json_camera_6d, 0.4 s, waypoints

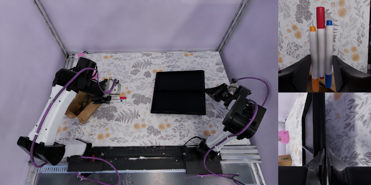R 408 -15 1006, -37 -55 75, 56 51 65, 6. L -140 23 778, 63 30 71, -4 93 -36, 37. Camera 958, -1 -51 -86
{"right": {"position": [0.408, -0.015, 1.006], "rotation": [0.737, -0.665, -0.119, 0.565, 0.510, 0.649], "gripper": 0.006}, "left": {"position": [-0.140, 0.023, 0.778], "rotation": [0.772, -0.200, -0.603, -0.038, 0.933, -0.358], "gripper": 0.037}}

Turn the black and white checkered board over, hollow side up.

{"right": {"position": [0.402, 0.013, 1.058], "rotation": [0.711, -0.692, -0.121, 0.550, 0.441, 0.709], "gripper": 0.000}, "left": {"position": [-0.140, 0.023, 0.778], "rotation": [0.772, -0.199, -0.604, -0.038, 0.934, -0.357], "gripper": 0.034}}
